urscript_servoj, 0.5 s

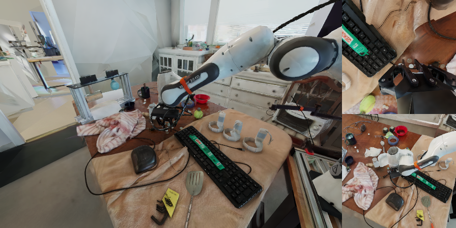R joints 2 54 -2 -73 2 125 67, 742 9 32, -3 1 -100, 93 37 -2, 34. Camera 389 539 522, 45 -73 -51, -85 -52 -1
servoj([0.0288, 0.9401, -0.0362, -1.2727, 0.0294, 2.1861, 1.1752])
rq_move(151)

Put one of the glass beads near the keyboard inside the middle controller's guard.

servoj([0.0382, 0.9948, -0.0487, -1.2473, 0.0297, 2.2399, 1.2127])
